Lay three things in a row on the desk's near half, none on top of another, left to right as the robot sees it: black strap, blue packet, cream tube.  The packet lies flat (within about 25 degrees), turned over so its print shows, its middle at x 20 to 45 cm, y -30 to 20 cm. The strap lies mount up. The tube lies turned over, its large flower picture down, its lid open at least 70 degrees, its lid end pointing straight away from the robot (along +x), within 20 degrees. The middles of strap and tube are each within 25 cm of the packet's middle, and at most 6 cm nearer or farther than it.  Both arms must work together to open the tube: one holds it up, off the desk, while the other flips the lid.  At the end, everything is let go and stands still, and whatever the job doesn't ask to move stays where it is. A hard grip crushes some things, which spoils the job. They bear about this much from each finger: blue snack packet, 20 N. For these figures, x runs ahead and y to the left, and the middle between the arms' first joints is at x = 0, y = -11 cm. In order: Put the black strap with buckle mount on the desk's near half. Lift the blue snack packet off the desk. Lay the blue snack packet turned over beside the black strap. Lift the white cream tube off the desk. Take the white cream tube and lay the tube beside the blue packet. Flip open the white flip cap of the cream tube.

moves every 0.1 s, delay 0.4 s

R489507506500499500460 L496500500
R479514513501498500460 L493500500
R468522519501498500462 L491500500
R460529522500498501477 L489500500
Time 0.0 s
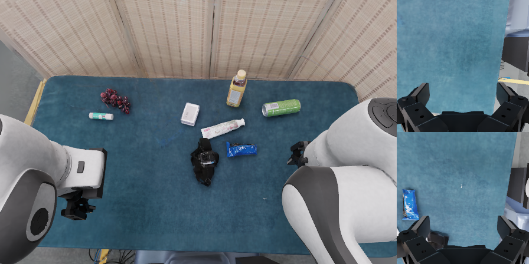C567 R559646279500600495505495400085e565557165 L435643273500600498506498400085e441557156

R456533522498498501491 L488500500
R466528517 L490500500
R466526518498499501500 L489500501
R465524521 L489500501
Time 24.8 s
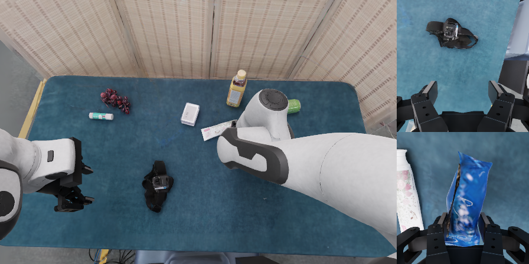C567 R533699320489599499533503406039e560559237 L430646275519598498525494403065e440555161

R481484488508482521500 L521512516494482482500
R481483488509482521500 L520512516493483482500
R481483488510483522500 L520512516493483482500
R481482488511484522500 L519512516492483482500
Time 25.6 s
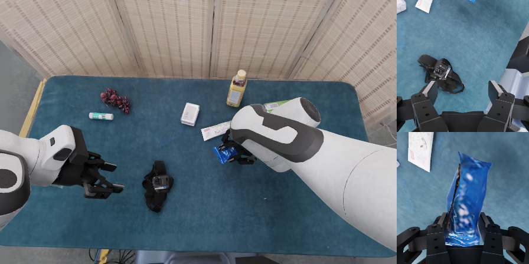C567 R521690310449586494561531427039e562555229 L446652282557582501552465422065e435551174

R481482491516488523500 L520510514487487481500
R481481492517489523500 L519511514487488481500
R481481493518490523500 L519511514486488481500
R481481494519492523500 L519512514486489481500
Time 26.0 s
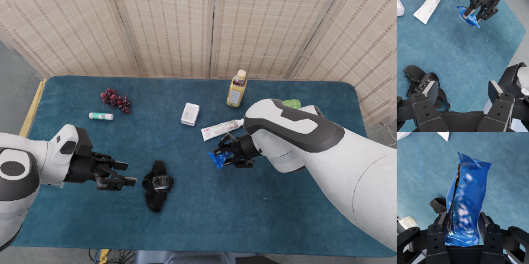C567 R516685305433574492563551442039e563554228 L453655285571570504555447436065e434550182

R481482494519493523500 L519512514485490481500
R482483494519494523500 L519512514485491481500
R482483495520494523500 L518512515485491481500
R482484497520496524500 L518512515484492481500
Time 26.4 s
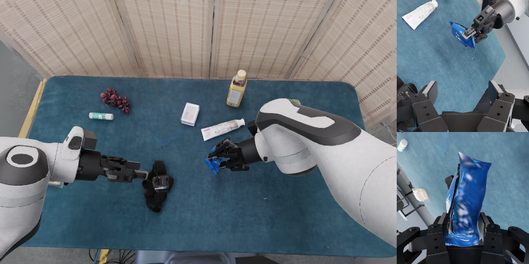C567 R510681301420559491557571458039e564554227 L461657288584555504550428451065e433550193

R482485499520497524500 L518513515484493481500
R482487499520498525500 L518513514483494481500
R483488501520500524500 L517513514484495482500
R487492505515502519500 L512511512488496487500
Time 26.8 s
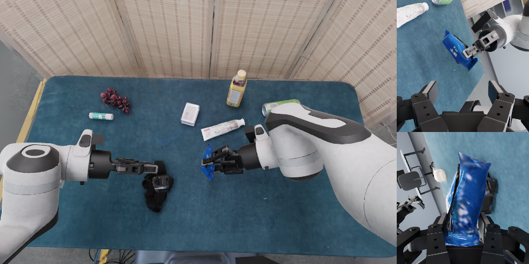C567 R505675295410542490544587476039e565554228 L468659291593537505537413469065e433551206

R489494507514503517500 L510509511490497489500
R490493508513504516500 L509507510492498491500
R490493509512504515500 L509504509492498491500
R491494509511504514500 L509503508493498492500
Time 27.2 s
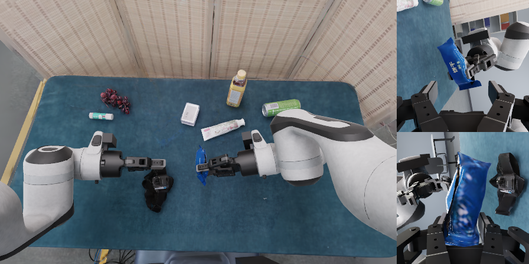C567 R500671291404526489527596492039e567555230 L473662293598521505522404485065e434554219

R493496511509505511500 L506503507495498494500
R493496511509505511500 L505503506496498494500
R493495511509506511500 L505503507496498493500
R492494510510506512500 L505503507495498493500
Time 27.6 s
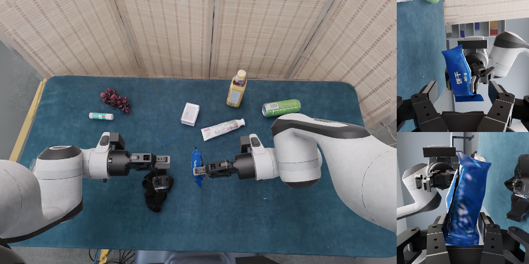C567 R497669289402514488513599504039e569557234 L477664296599510505511401497065e434559229

R493496511508506510500 L504503506495498494500
R495498512506506508500 L501503506497498496500
R497499514505506506500 L499501505499498497500
R498499515504506505500 L497499504
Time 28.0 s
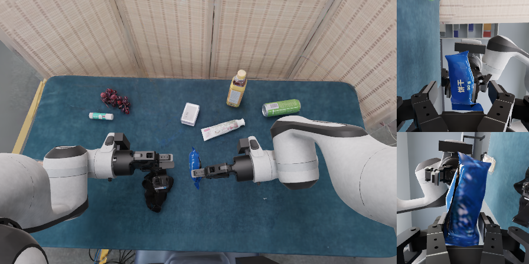C567 R495667287401507488506599510039e570558236 L480665297600505505505400502065e435561233

R498499515504507505500 L497498504
R498499515504506505500 L497498504
R498501512503505504500 L497498503
R499501508502503503500 L498499501
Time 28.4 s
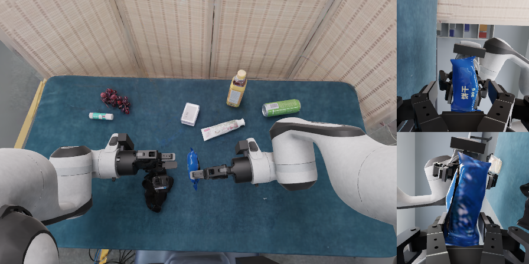C567 R494667287401504488502599513039e571559237 L481666297600501505501400506065e435563236

R499501506
R499500505
R499499503
R499498502
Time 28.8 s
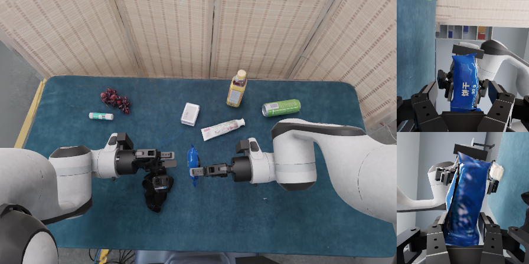C567 R494666289400501492500599515039e572560238 L481666298600500506500400506065e435563236

hold
hold
hold
hold
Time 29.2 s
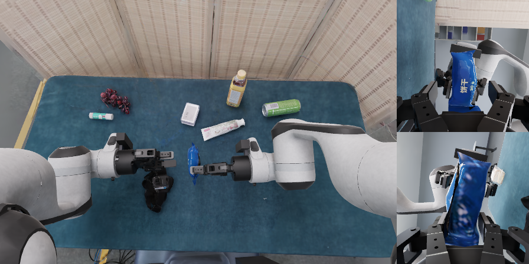C567 R494667290400499494498599516039e573561240 L480666298600500507500400506065e434563236

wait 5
L512500500
L521499502
L528499502
L524500501
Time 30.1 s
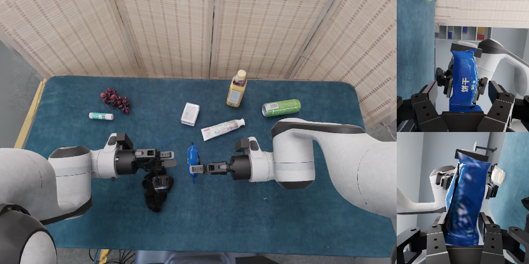C567 R494666291400499494498599517039e573561240 L481666298600500507500400506065e434563236

L521501500
L517500501499500503500
L515500501499500503500
L514499501499500503500
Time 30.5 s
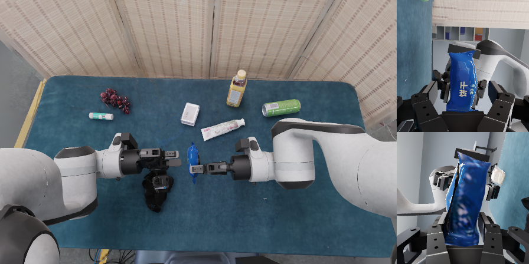C567 R494666291400499494498599516039e573561240 L485665299600498507498400506065e436563236

L513498500
L512498500
L512498500
L512497501499499503500
